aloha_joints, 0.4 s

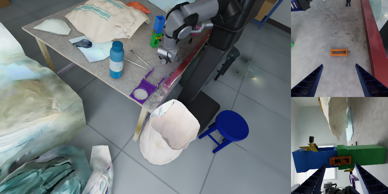R joints -16 -9 26 -68 -121 43 -119, 368 105 133, 46 89 -6, -3 -5 -100, 68. L joints -37 78 -104 -100 -145 29 -87, 176 193 47, 20 -78 -59, -97 -25 0, 77. Camera -246 1158 868, 29 -51 -81, -72 -67 17
[-0.643, 1.355, -1.808, -1.741, -2.524, 0.512, -1.522, 0.74, -0.280, -0.162, 0.451, -1.181, -2.105, 0.759, -2.070, 0.66]

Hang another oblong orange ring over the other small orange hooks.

[-0.643, 1.355, -1.808, -1.741, -2.524, 0.512, -1.522, 0.75, -0.265, -0.245, 0.520, -1.238, -2.207, 0.730, -2.097, 0.67]
